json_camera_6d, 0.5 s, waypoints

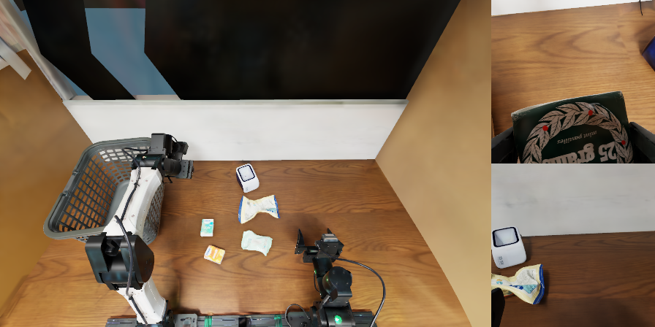R 238 242 698, -1 -70 71, 100 0 2, 98. L -244 24 792, 11 9 99, 99 9 -11, 66. Camera 871, 1 -67 -74
{"right": {"position": [0.238, 0.242, 0.698], "rotation": [0.014, -0.712, -0.702, 1.000, 0.002, 0.017], "gripper": 0.098}, "left": {"position": [-0.244, 0.024, 0.792], "rotation": [0.095, -0.993, 0.075, 0.990, 0.086, -0.112], "gripper": 0.066}}

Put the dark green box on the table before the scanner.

{"right": {"position": [0.238, 0.242, 0.698], "rotation": [0.015, -0.711, -0.703, 1.000, 0.003, 0.018], "gripper": 0.098}, "left": {"position": [-0.151, 0.149, 0.901], "rotation": [0.241, -0.967, 0.079, 0.950, 0.219, -0.224], "gripper": 0.061}}
